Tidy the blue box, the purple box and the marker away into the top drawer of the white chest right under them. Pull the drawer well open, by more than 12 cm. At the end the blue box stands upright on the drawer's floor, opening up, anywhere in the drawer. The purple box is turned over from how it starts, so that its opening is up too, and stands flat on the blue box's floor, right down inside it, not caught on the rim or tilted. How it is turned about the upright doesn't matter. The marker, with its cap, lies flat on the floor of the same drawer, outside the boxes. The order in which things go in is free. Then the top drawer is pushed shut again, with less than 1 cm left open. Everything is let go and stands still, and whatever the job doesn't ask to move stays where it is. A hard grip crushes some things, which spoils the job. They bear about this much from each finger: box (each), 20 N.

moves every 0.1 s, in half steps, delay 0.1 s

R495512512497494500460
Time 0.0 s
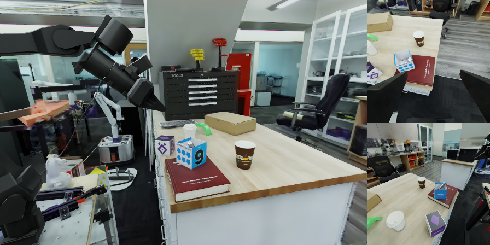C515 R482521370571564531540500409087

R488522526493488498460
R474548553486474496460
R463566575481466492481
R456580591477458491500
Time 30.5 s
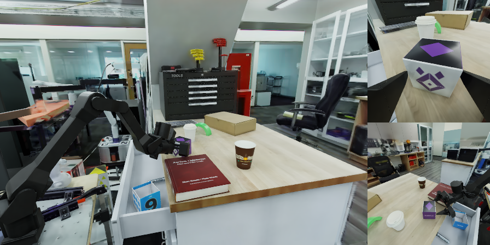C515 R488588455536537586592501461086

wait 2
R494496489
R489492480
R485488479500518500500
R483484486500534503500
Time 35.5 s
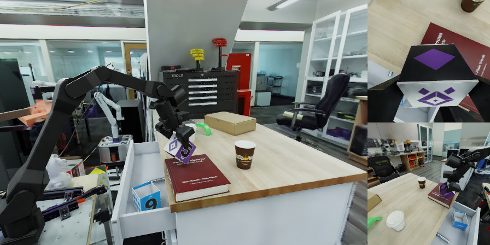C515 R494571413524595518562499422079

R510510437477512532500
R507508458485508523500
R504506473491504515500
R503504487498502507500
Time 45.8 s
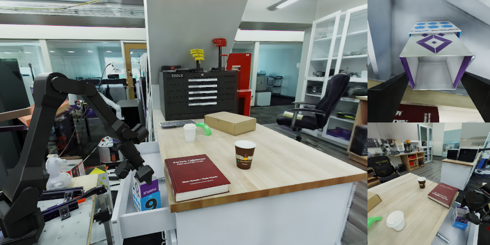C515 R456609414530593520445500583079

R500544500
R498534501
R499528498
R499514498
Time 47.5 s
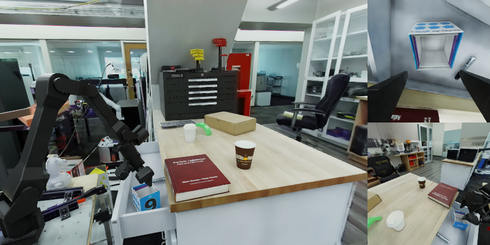C515 R456605414530593520444500583086

R502484499
R500494500
hold
hold
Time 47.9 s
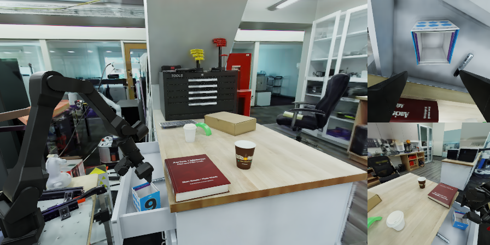C515 R456603414530593520444500583086

hold
R487500513500502500460
R476496528501504502460
R447492559501508504460
R427492578501512507463
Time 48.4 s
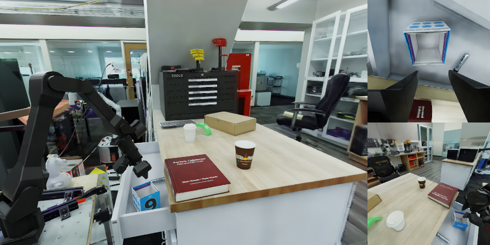C515 R451603419529594519447499584027

R413490595502516506485
R408490599504518505494
R408486602504522502506
R407488600503522503500
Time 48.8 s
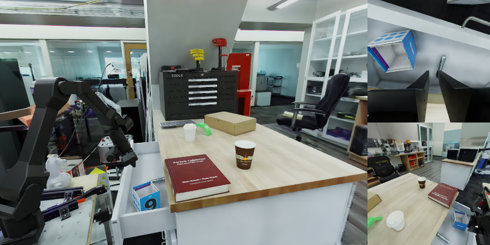C515 R431600442529594517459496591012

R408488599504526502500
R408488599504526499500
R417510591506526498500
R424532584506524498500
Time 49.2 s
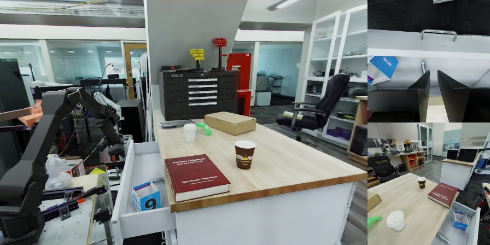C515 R413601462533593515475494597012

R455572550504516499500
R482596522503508500500
R505600509
R512588505504500499500
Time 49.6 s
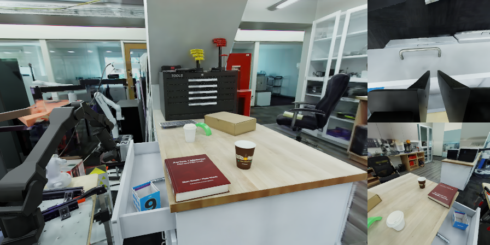C515 R410617466534593514481493598012

R525548508510500497500
R537518511513500494500
R554500515516502494500
R562496516519504495500
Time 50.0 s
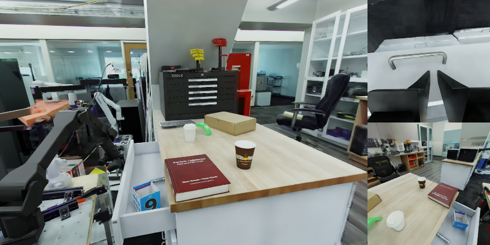C515 R417624467536591522480484597012

R586496520521506493500
R600496524521506491500
R603494524522506489500
R604492526524506488500
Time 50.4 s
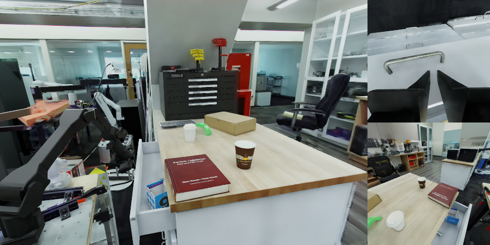C515 R433624471541586532483473595012

R603492524523506487500
R603490524520506486500
R589490523518504488500
R578490519515504487500
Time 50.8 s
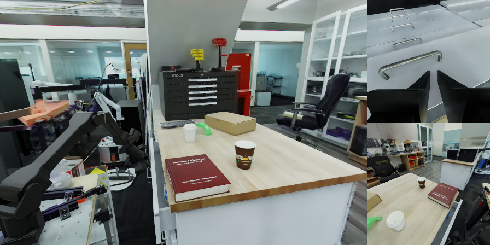C515 R454623476550576542483461590012

R554492512511502491500
R533494509505502496500
R524496507
R519500505500500497500
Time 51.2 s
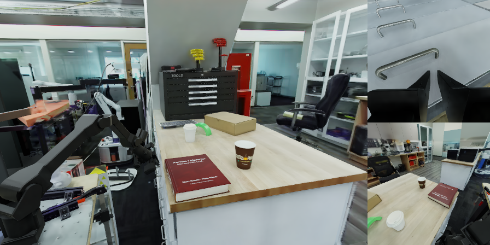C515 R460622477552573544483458589012

R514500501
R506500501
hold
hold
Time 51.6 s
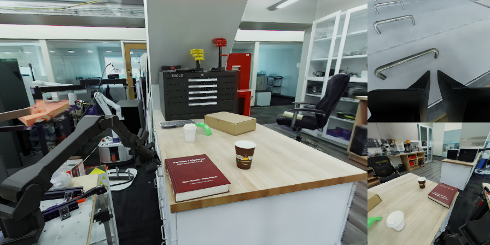C515 R462623478553572545482459589012

R493492495502500499528
R483484488502498499528
R465470477500496500515
R450456468498492501500
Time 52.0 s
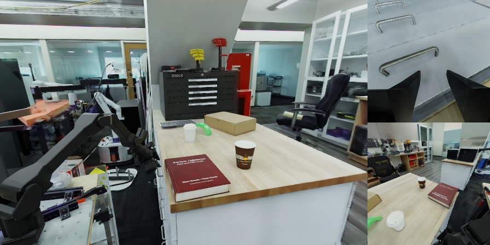C515 R457618474552572546480458589040

R449456470500492500500
R457460473500494500500
R469474481
R479482487500496500500
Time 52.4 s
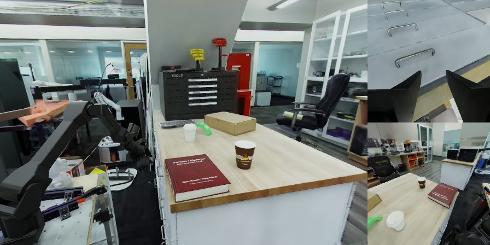C515 R450611470551572548476458588040

R489492493
R497496497
hold
hold
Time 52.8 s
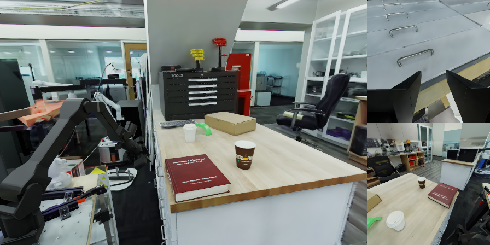C515 R449610469550572548476458588040

hold
hold
hold
hold
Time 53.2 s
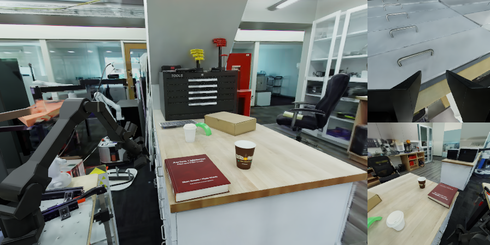C515 R449610469550572548476458588040

hold
hold
hold
hold
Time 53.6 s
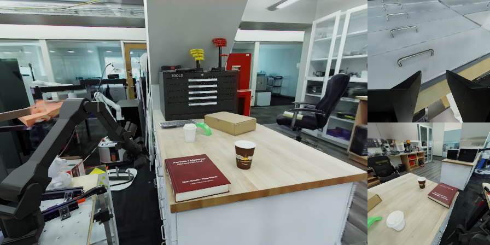C515 R449610469550572548476458588040

hold
hold
hold
hold
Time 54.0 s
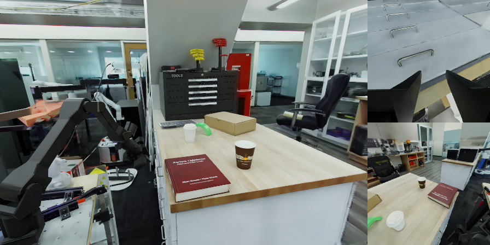C515 R449610469550572548476458588040

done
